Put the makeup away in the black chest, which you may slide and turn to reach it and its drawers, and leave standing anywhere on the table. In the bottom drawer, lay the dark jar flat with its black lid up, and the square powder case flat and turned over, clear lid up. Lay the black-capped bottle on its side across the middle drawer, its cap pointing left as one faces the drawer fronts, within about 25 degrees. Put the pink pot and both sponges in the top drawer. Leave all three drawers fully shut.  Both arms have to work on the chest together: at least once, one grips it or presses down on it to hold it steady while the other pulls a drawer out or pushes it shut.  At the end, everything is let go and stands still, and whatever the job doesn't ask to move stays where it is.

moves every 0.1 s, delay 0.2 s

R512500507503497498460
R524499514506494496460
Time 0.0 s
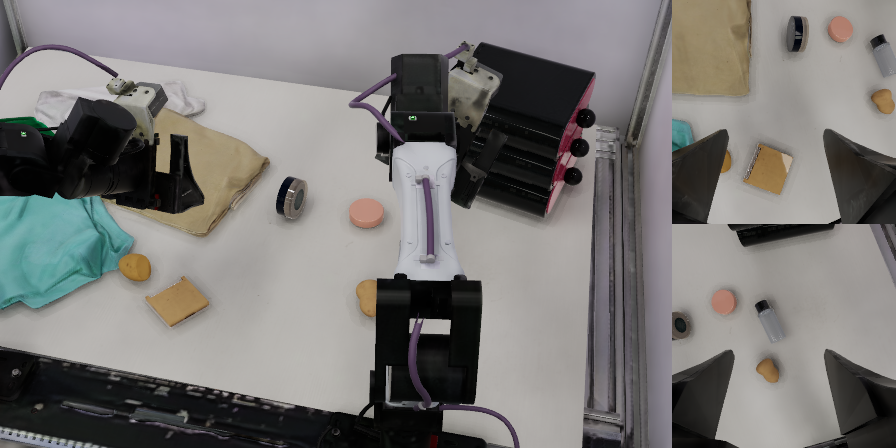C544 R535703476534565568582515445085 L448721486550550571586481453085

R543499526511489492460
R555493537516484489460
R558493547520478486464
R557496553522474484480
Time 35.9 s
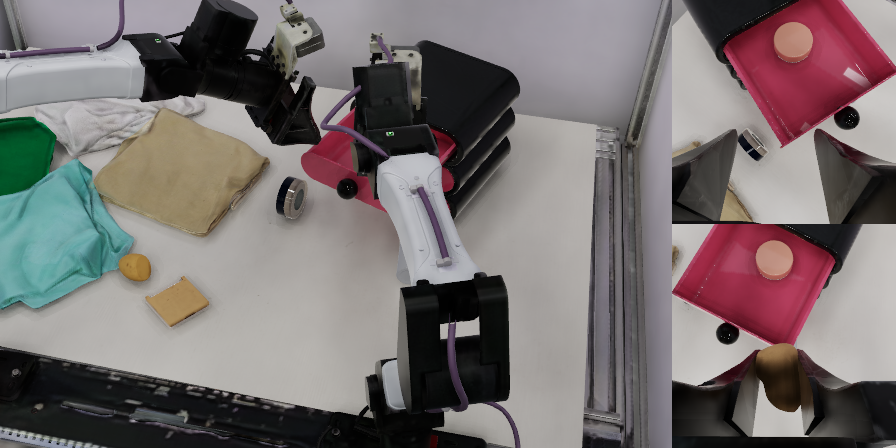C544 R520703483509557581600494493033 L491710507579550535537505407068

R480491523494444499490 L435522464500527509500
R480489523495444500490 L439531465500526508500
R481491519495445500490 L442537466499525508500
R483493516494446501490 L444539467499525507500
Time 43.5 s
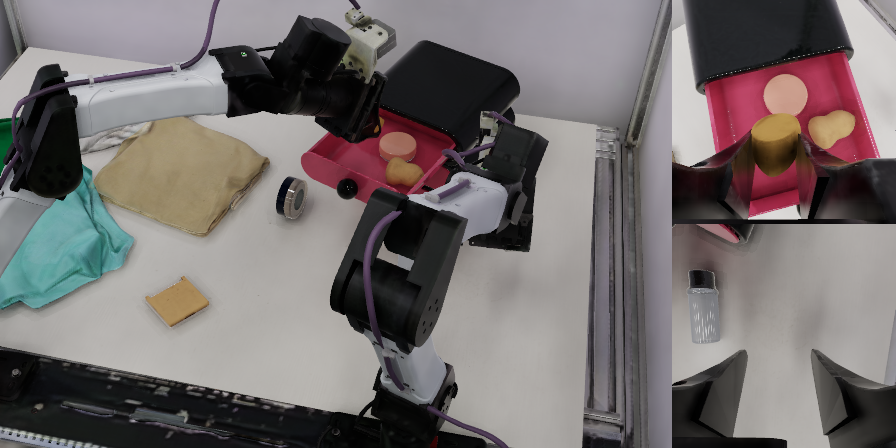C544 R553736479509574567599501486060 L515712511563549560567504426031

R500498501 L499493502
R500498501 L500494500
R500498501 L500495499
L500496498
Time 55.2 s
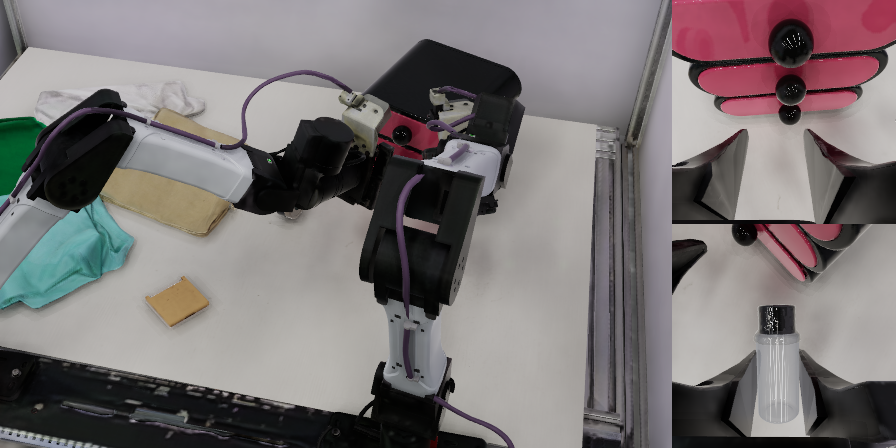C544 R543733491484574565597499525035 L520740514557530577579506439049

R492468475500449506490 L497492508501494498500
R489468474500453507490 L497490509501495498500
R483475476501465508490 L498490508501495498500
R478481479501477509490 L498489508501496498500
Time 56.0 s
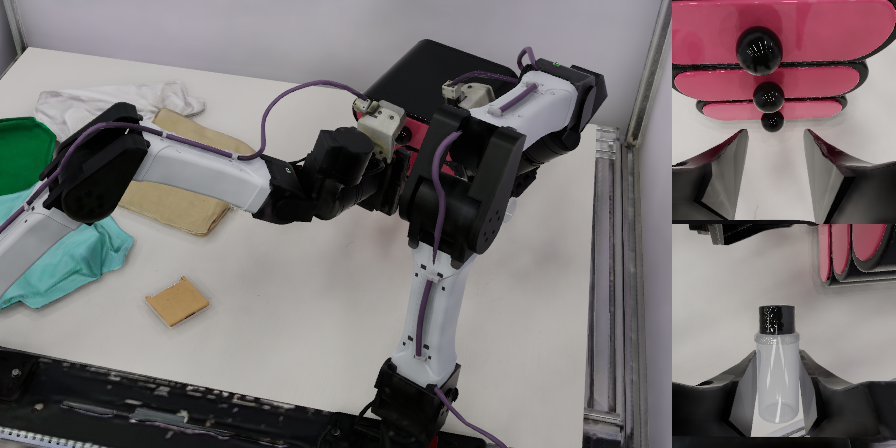C544 R550724485450577540561499579035 L524739513554527580582505443049

R487486497502498508490 L499500502
R490489497501499506490
R492493497500500505490
R495497498
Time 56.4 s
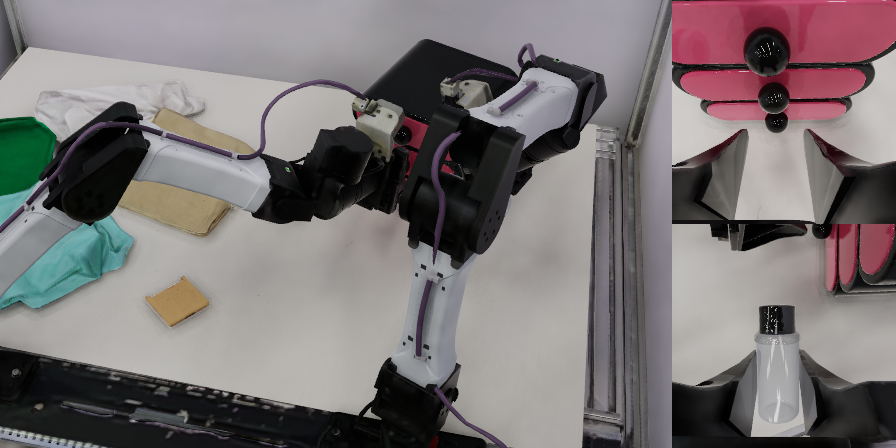C544 R547721484446574539558500581035 L523739514553527581583505444049

R498499499
hold
hold
hold
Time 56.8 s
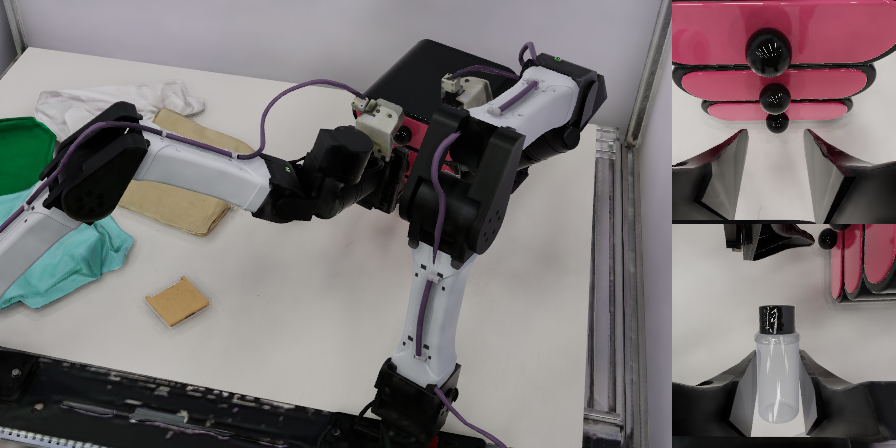C544 R546720484442572539558502581035 L523739514552527581583505444049

L504501504
L507502510
L512505518
L514512524500500501500
L512517523
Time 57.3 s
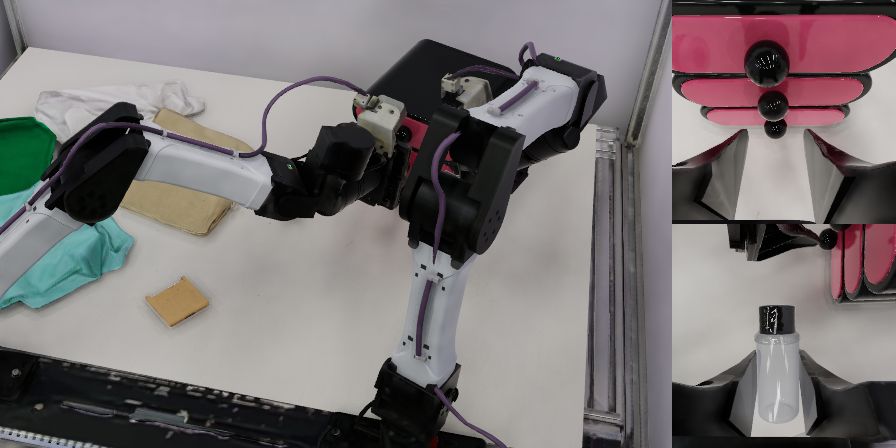C544 R545720484442572539558502581035 L525738515553526581583504445049

L510519519499501504500
L507516508498502504500
L505509501499503503500
L503506497499503503500
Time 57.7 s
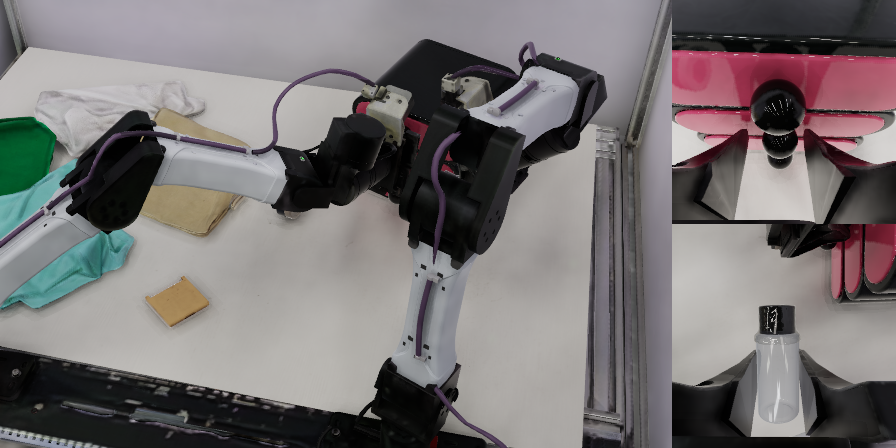C544 R545720484442572539558503581035 L528740524550525583585503447049

L502505497500503502500
L502505497500503502500
L502504498
L502504498500502501466
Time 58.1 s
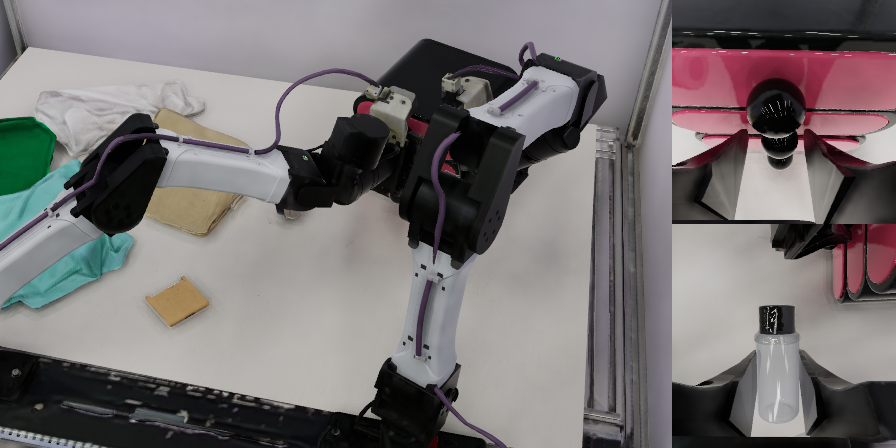C544 R545720484442572539558503581035 L529741524550526582585503447049

L501504499500502501466
L501504499500501501475
L500503499500500501486
L500503500500500501486
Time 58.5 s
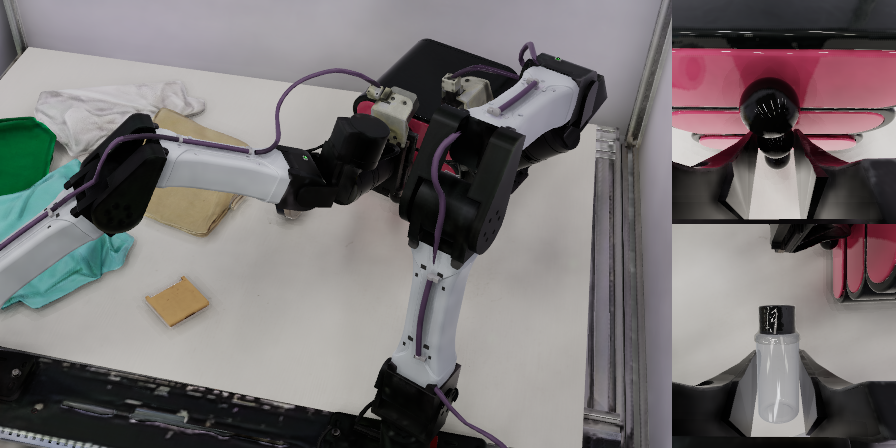C544 R545720484442572539558503581035 L529741524552526582584503446030

L499503500500500501486
L492503488
L485503476
L475503462
L467503451498499503490
L464502448498498503490
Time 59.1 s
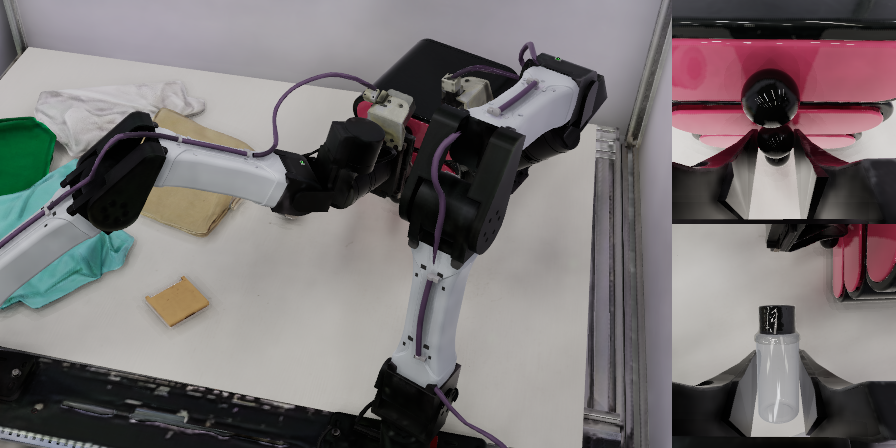C544 R546720483443572539558503581035 L528741522553524581584503445030

L464501447498498503490
R487502510 L466501451499498502490
R475504521500499500490 L468500453
R458507535500497500490 L472500459
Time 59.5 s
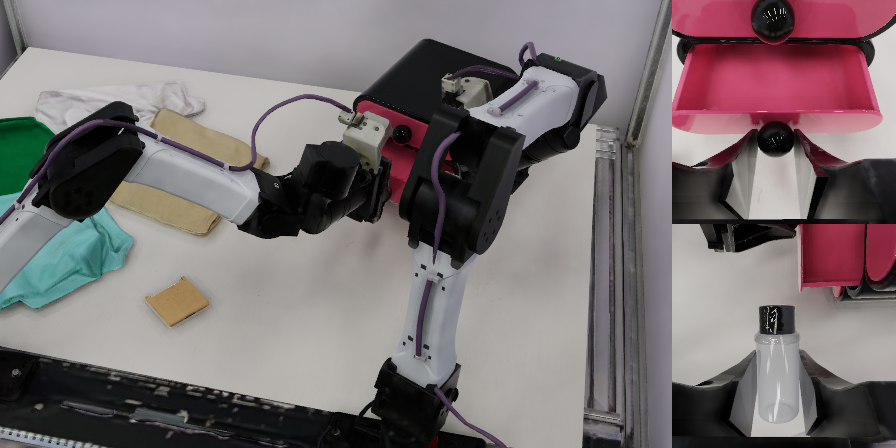C544 R546720484443572539559503581035 L518741508553525581583503445030

R445510545500496500490 L476499465
R443512550 L483499475
R445515553499500501490 L488499484
R453518550 L491499490
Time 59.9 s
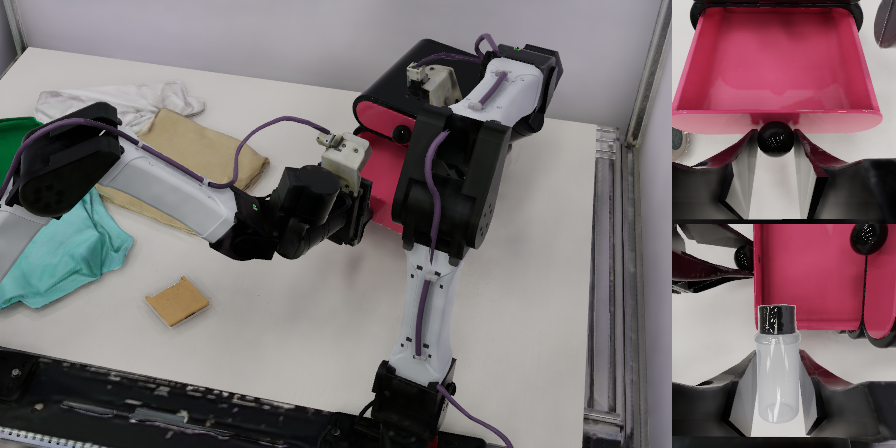C544 R533720492442573537554501584035 L512741498552525581584503445030

R460520549498502501490 L492499491
R477513538500503500490 L492499491
R490504529502503500490 L493499493
R499500519503503500490 L495499496
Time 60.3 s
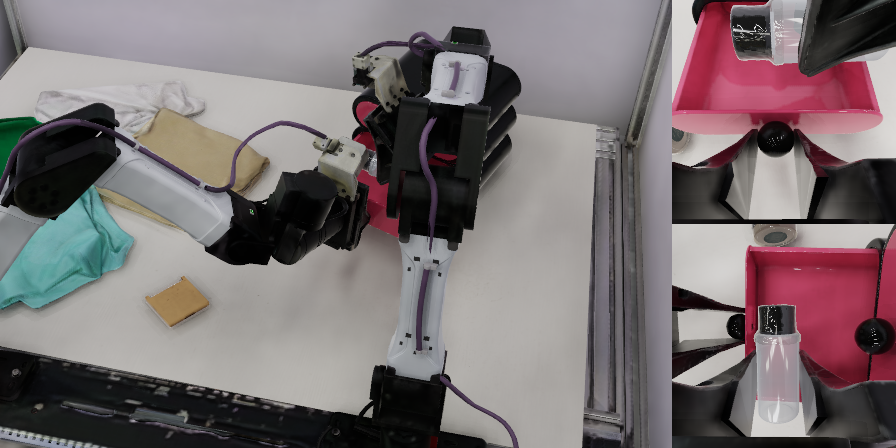C544 R517725503440573532552505585035 L511741496552525582584504446030

R501500514502502500490 L497499498
R501502512 L498499500
R501502512 L498499501
R501502511 L498499501
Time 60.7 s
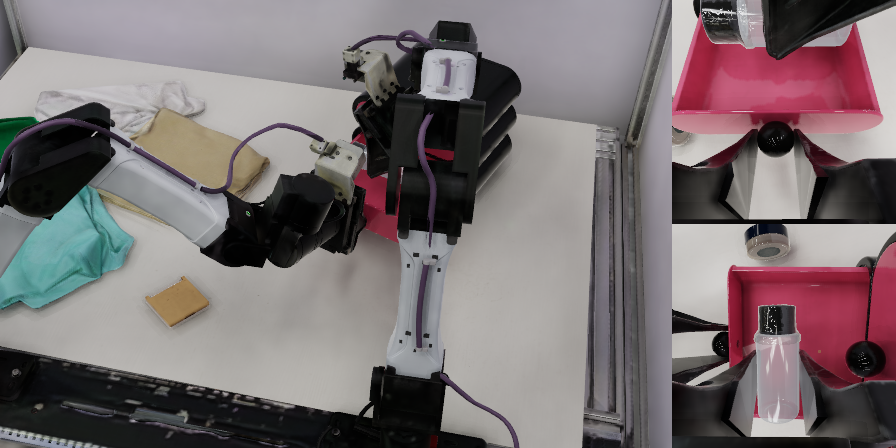C544 R515725506441573534553504584035 L510741494552526581584504446030

R500503507 L499499501
R499502503 L499499502
L499499502
L499499502
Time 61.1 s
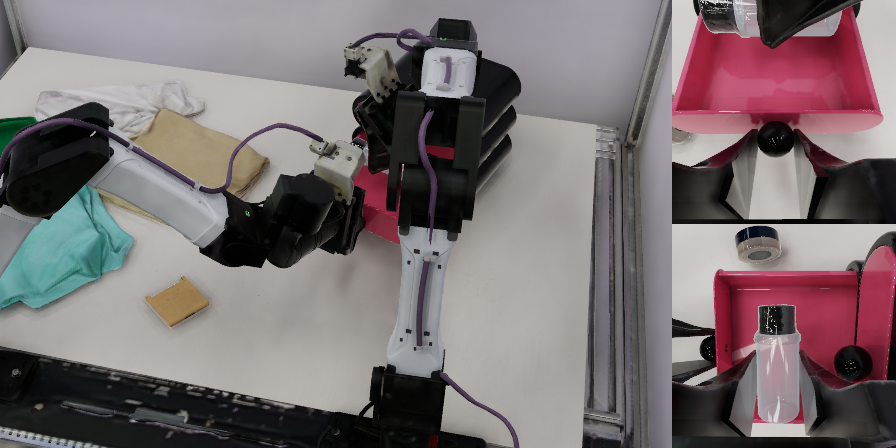C544 R516725509441573535554503584035 L509741494552527581584504446030

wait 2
R499508499500501500490
R498515498
R498526498
R497536495
R497534495
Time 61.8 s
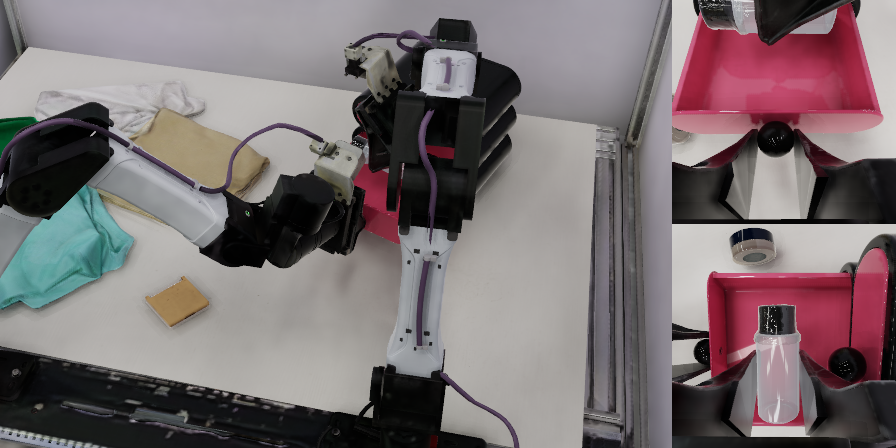C544 R516726510441572537555502584035 L509741494552527581584504446030

R498529497
R498524498
R497521497
R497517496
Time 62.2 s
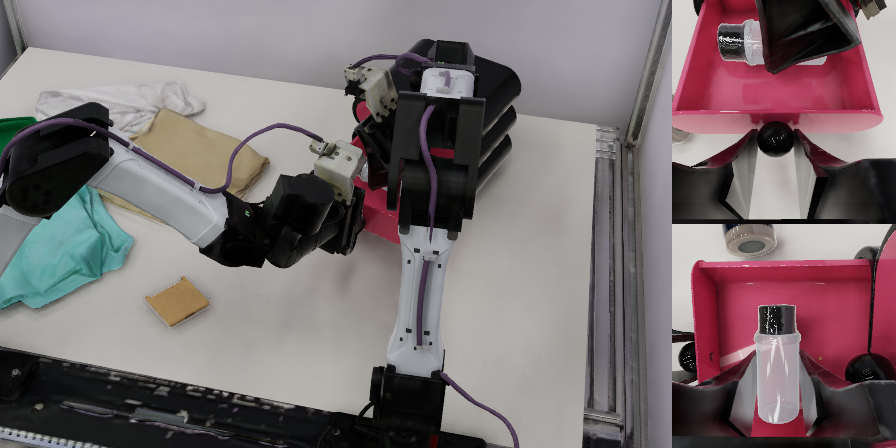C544 R516734510442572537555502583035 L509741494552527581584504446030

R497514495
R497511494498500500516
R497510493498500500516
R496510492497500500514
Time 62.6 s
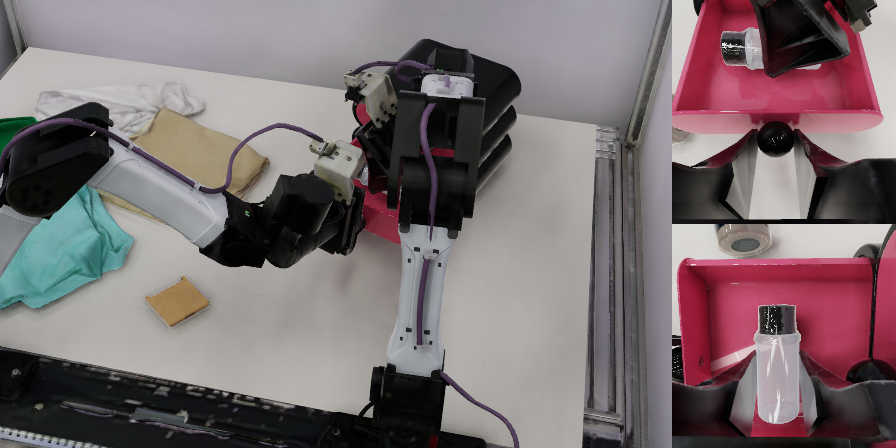C544 R516736511442572538555500583035 L509741494552527581584504446030

R498508492
R499491496
R500477497
R500456497
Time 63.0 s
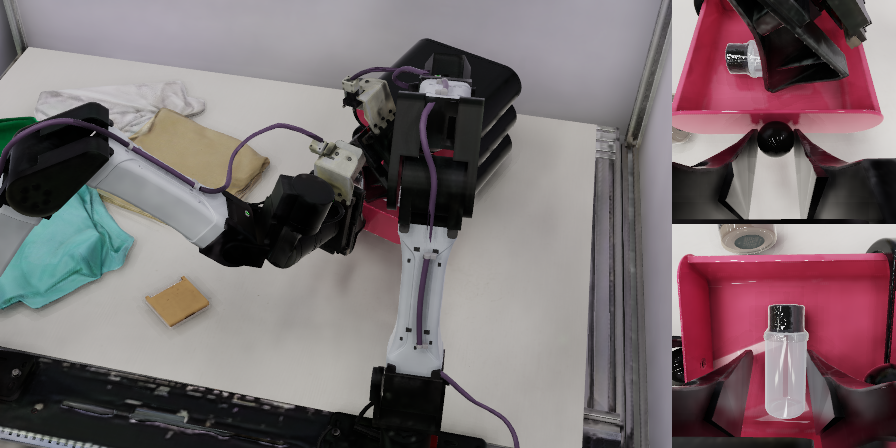C544 R515738509442572537555502583050 L509741494552527581584504446030

R500437498
R501421498501504500481
R502416493500507500481
R512421495498517500486 L505499506
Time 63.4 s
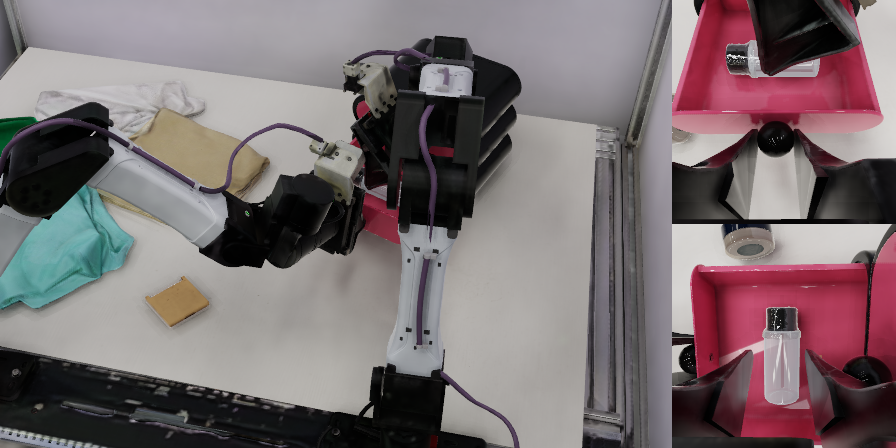C544 R516730511442573537556502583047 L509741494552527581584504446030

R521427500497526500500 L508499512
R537449516496534501500 L517499524
R548467528495539501500 L526499537
R559484541495542501500 L536499552
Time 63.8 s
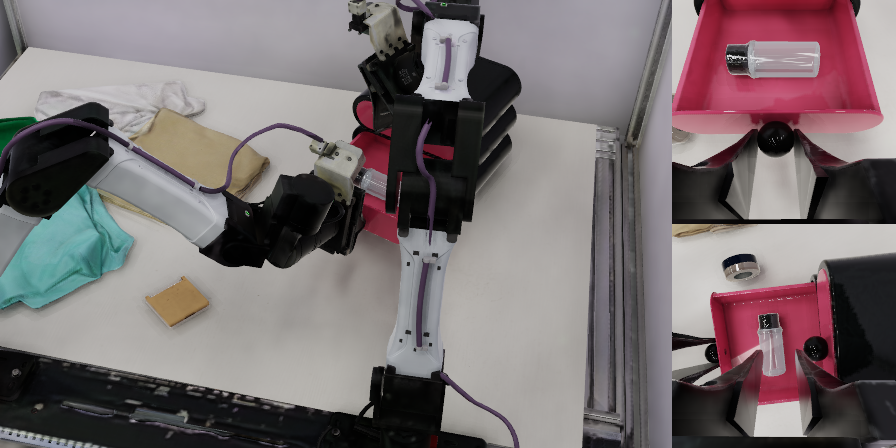C544 R518708514448572547567499575031 L509741494551527581584505446030

R564499549494544501500 L540500559
R561510549494542501500 L538501557
R558510547497539500500 L536502552
R543509532500528499500 L530502544
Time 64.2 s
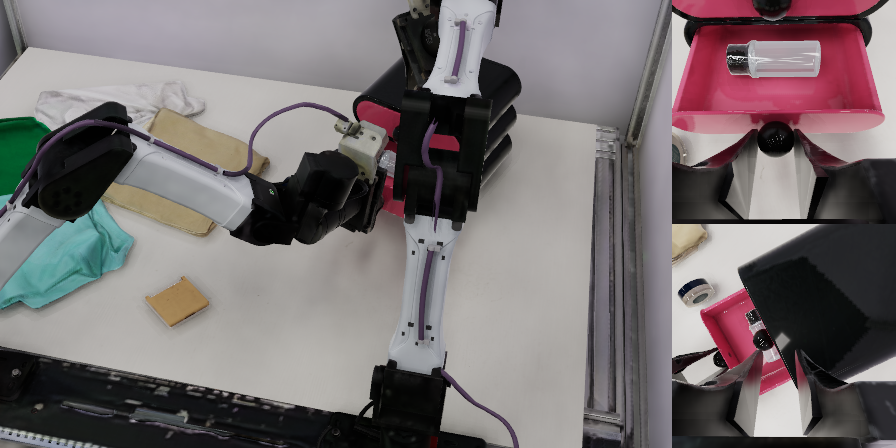C544 R532703527468574560589502545031 L518741507550527582584506446030

R529509519502519499500 L527503538
R517503507503510499500 L521503530498502498490
R511499504504506499500 L518504525498502498490
R509494503504504498500 L512504517498502498490
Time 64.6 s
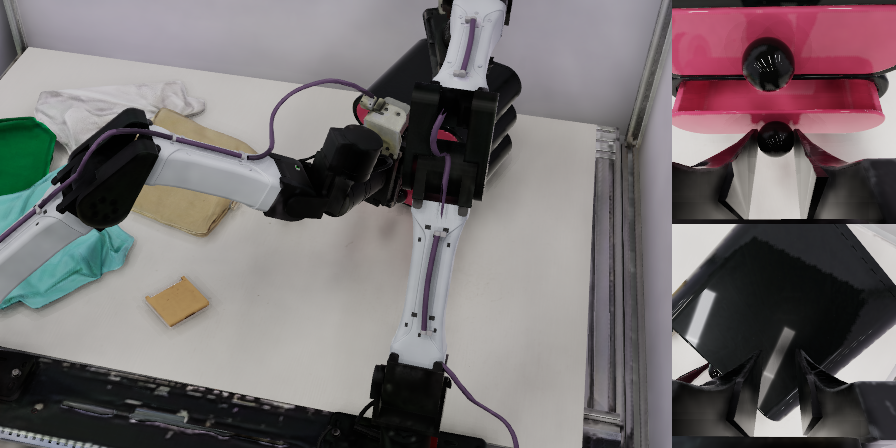C544 R542709536483577562598504522031 L526741519550527582584507447030

R509491503505503498500 L509504512499502497490
R509493501504503498500 L507504508499502497490
R508497500504502498500 L507504507499502497490
R507501498503502498500 L506504507499502497517
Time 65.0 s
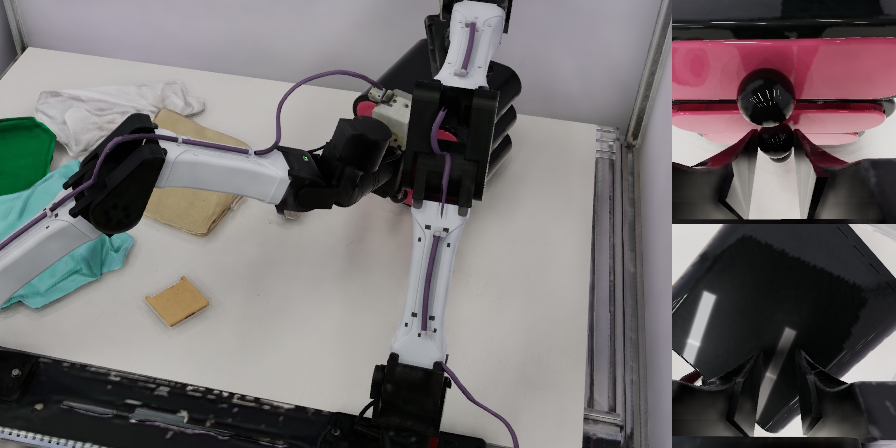C544 R543712537485576563598504519031 L528741522550528582584507447030

R507505497502502498500 L506504507499502497517
R507507497 L506504507499501497516
R507509496 L506504504498501496500
R507509495498502499500 L500504493498501497500
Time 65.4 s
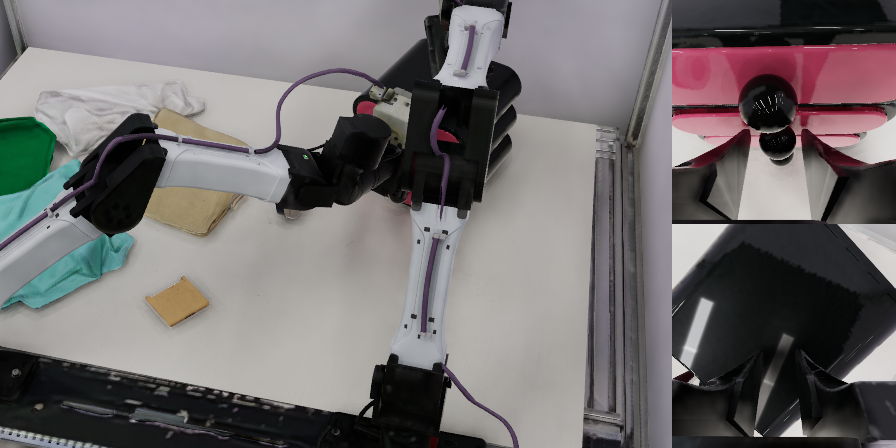C544 R543712538485574566598502519031 L528741524550527582584507446046

R506509494497502499500 L493503485498500497500
R506509493496502500500 L485515475501500496500
R506509492496502500500 L481519466505500494500
R506509492496502500500 L488508469509500488500
